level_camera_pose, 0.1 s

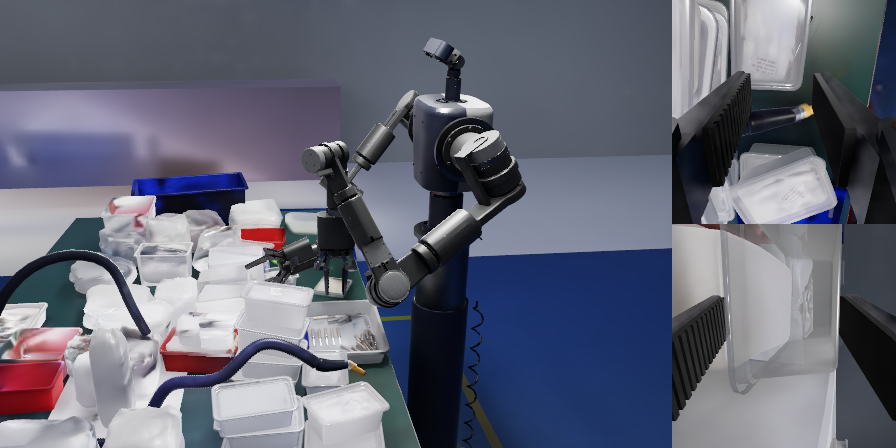R -244 775 1678, -91 30 -29, -31 -95 -1, 59. L -1 676 1395, -2 100 -1, 99 2 10, 34. Camera 962, 0 34 94, 100 0 0
R439694669409530471469405499059 L500669599498600499599502510034

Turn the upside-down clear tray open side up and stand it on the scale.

R440691669409530471469405499051 L500667601499600499600501510033
